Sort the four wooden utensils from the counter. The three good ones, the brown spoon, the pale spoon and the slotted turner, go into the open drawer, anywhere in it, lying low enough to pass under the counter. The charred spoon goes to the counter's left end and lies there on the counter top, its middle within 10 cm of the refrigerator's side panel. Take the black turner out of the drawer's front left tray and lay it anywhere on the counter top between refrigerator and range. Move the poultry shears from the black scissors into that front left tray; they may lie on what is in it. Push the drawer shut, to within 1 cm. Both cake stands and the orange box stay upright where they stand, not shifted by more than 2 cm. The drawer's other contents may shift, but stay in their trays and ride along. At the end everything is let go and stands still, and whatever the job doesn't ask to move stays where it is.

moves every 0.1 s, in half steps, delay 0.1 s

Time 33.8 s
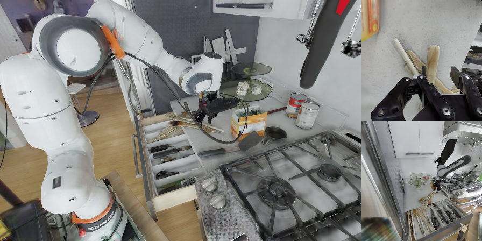C534 R519632428491598515409499458047e441515351

R503570518
R509550516
R511534516
R513522513
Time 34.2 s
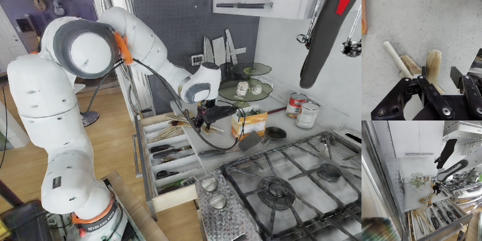C534 R517642429491598516409499458047e445516353

R513514513
R511512512500500496460
R511510512500500496460
R511510512500500496460
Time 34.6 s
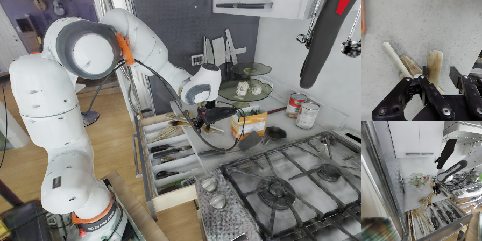C534 R517643429491598516409499458039e445517354

R511510512500500496466
R510510510500500496475
R508510508498500498476
R506506504498500498476
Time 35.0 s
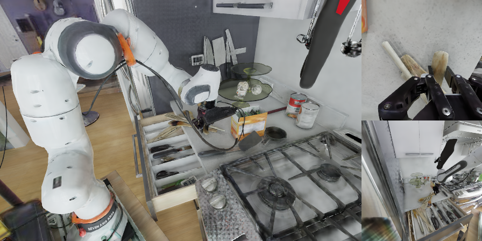C534 R518643430493598517409500458025e446517354

R506504502498500500476
R504502502
hold
hold
